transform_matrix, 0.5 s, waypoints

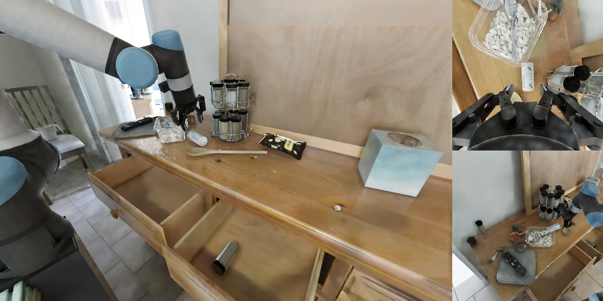R 513 10 97, 28 15 -95, 96 -11 27, 61. Camera 132 -546 337, 62 62 -48, 70 -72 -2
matrix: 0.060 0.958 0.282 0.513 0.983 -0.105 0.147 0.010 0.171 0.268 -0.948 0.097; gripper: 0.061

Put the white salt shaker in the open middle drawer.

matrix: 0.034 0.958 0.286 0.514 0.986 -0.079 0.150 0.011 0.166 0.277 -0.947 0.098
